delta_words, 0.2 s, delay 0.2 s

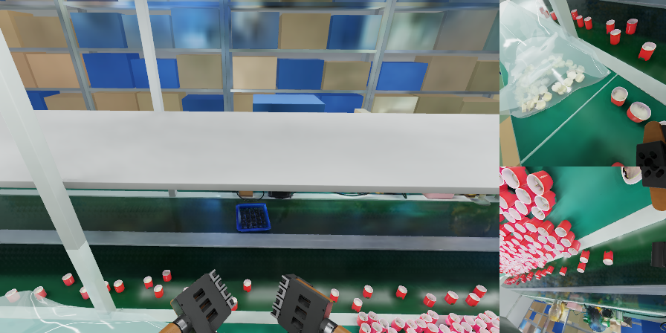R 170 747 457, 51 76 40, 31 27 -91, 11, tips -100 -80 143, -98 -114 141, -51 -98 130, -37 -90 43, -19 -109 35. L -129 746 427, -38 92 11, 4 -10 99, 47, tips -97 75 148, -102 125 155, -77 140 150, -37 91 43, -18 109 34. Base. Camera 836, 0 45 89, 100 -1 0

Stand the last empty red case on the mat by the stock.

R right 28 up 5 near 11 tipaway 0 close 3t501500500i500499500m500500500r500500500l500500500 L left 3 down 5 away 39 tipaway 0 close 1t499500500i500501500r500500500l500500500 B500500503
